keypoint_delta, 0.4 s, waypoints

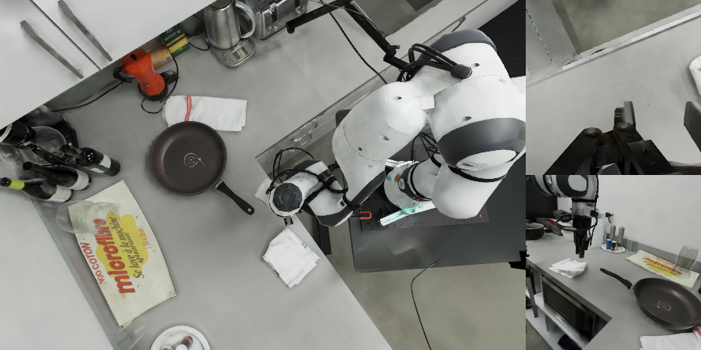R 73 1038 88, 4 100 3, 22 2 -98, 45. Camera 1448, 0 98 19, 100 0 0

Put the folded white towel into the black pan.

R506517412471507432531487479
